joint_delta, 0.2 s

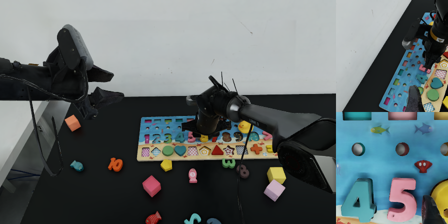R joints 30 147 -117 -9 52 34, 489 -57 25, 24 0 -97, -2 -100 0, 27. L joints 4 89 -70 -61 54 102, 395 159 327, 48 -69 -55, -88 -41 -25, 49. Camera 26 40 642, 68 2 -73, -3 -100 -5

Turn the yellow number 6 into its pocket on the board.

R499502508502486498473 L500500500500500500501
